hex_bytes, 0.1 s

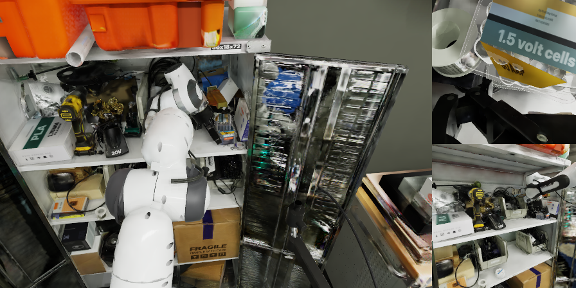R -1 675 927, 41 90 12, 29 -1 -96, 83. Camera 1011, 0 61 79, 100 0 0

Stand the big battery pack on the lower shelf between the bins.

81F8058117FE859800000
